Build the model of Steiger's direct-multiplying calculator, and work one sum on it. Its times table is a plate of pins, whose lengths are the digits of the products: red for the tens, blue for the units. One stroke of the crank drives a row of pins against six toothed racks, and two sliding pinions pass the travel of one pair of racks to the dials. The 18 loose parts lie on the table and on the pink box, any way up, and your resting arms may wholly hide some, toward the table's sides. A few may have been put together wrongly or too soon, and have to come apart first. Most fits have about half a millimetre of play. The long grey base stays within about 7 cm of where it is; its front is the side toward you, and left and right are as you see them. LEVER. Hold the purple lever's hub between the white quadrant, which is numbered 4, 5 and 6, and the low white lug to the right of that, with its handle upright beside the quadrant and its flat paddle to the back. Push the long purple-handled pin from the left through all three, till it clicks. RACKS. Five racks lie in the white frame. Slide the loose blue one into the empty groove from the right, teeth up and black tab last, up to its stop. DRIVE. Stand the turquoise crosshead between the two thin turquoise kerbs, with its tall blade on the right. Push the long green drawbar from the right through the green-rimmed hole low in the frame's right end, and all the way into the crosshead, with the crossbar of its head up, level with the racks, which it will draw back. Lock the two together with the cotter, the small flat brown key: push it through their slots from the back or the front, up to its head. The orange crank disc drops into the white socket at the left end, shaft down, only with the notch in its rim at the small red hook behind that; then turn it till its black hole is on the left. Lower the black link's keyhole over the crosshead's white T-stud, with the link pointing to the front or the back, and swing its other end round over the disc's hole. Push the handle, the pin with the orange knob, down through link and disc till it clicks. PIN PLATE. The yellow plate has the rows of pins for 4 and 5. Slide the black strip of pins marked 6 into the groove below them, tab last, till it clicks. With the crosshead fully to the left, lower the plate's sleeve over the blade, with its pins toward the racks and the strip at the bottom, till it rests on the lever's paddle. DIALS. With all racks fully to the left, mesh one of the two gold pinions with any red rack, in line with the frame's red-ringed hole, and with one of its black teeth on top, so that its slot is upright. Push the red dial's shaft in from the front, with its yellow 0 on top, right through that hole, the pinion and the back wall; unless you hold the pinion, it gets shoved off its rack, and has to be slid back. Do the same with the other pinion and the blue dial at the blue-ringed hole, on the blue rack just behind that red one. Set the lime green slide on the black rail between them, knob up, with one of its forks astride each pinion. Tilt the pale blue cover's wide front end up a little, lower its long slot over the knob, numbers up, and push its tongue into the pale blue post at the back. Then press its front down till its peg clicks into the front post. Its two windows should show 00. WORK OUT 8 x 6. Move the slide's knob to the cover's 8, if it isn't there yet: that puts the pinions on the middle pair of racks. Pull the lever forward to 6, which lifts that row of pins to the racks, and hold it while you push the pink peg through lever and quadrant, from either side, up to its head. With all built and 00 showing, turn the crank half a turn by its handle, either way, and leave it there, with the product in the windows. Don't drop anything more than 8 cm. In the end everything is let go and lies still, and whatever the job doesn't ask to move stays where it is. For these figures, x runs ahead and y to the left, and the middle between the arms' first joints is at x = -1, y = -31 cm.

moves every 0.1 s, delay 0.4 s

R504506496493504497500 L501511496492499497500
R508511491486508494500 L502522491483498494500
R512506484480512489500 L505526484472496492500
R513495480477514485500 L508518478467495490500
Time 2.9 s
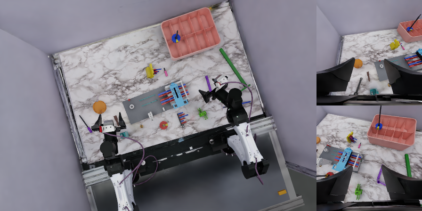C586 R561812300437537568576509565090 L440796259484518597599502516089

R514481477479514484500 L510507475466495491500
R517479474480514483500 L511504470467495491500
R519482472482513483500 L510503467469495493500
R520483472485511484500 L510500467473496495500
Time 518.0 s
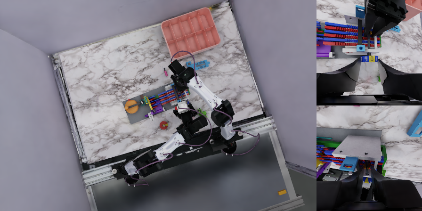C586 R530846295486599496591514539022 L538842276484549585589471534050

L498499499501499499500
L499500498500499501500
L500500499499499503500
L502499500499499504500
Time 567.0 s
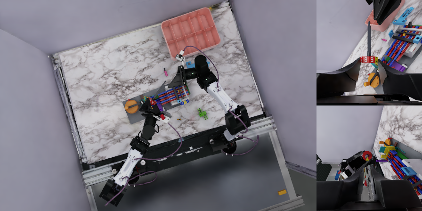C586 R512809297402513482509597521019 L492813277525520595573560468050

hold
hold
R508501498498500498500 L493505499496498499490
R516502496497500497500 L487509499492497499490
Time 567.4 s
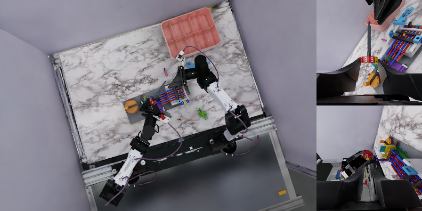C586 R512809297403513481509597521019 L492813277525520595573560468050

R522506488490505491523 L474510499488494497490
R523510481484510485523 L463508500486491494490
R505524466475516474535 L461501500488490492490
R487537459470521465519 L464496499490490491490
R480552449469523458513 L472495498492492492490
R483562443469525454500 L477496497493493492490
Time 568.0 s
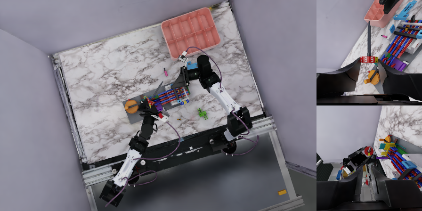C586 R517809295403516483513598517033 L488816277522526594574558467050

R500566447475527453500 L483495498495495494490
R512564452481528453500 L487494499497496495490
R524560458488528455500 L493493501498497496490
R532557462493527456500 L497494501499498496490
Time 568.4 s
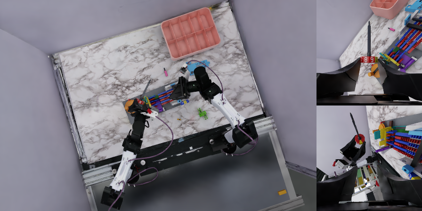C586 R515814279409539488540592493060 L476815277513532594581551471050

R541553469499526458500 L500494501500499497490
R547550476503524460500 L500495501
R552545483511521461500 L500495501
R555542488516518461500 L500495501
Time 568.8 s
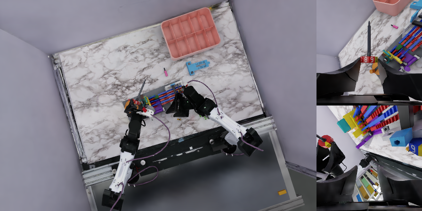C586 R518830258433574494571563469060 L471815276510535593583548473050

R551534494524511462500 L500495502
R547526500530506463500 L499495502
R541516507535501467500 L499497501
R536506512538498470500
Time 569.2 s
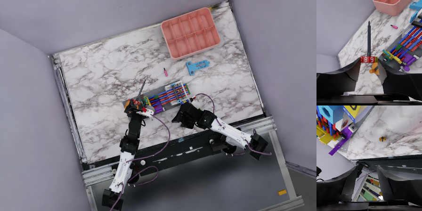C586 R530841247460591506583539461060 L472815276511535593584547472050

R520499516536497477500
R504494517533496483500
R484496520524498490500
R469500521516500495500
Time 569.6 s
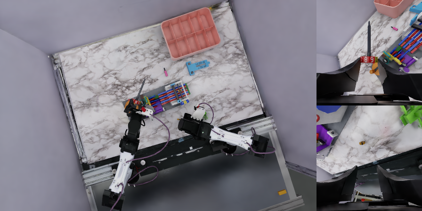C586 R540846242484594529594524474060 L471813277510534593585546473050

R471506523511502498500
R475510523509502499500
R486510522509502499500
R494510521508503497500
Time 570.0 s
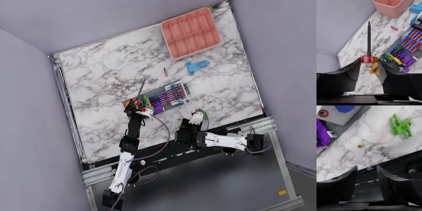C586 R539846242492589545597517485060 L471813277510535593585546473050

R497507518508502497500
R499505515508502497500
R500504514508502497500
R501504513508502496500
